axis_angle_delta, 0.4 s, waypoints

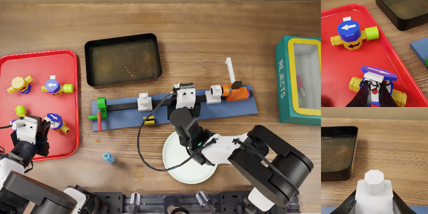R 348 -29 91, 93 9 -34, 10 -100 -1, 29. L 236 389 94, 84 -22 -50, -26 -97 0, 9. Camera 24 35 906, 31 0 -95, -1 -100 0

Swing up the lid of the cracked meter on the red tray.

right position: -0.1 0.2 -0.6; rotation: -0.38 0.51 0.77 0.6; gripper: 1.8
left gripper: 0.9
